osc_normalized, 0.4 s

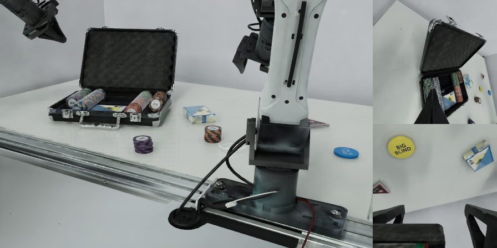R 321 -273 152, 63 32 -71, -16 95 29, 85. L 311 328 200, 72 -23 -66, 13 -88 46, 0. Camera -497 -514 318, 84 44 -32, 47 -88 1

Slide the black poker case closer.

[0.037, 0.254, -0.158, -0.111, -0.050, 0.254, -0.78, 0.030, -0.185, -0.122, 0.110, 0.032, -0.282, 1.00]
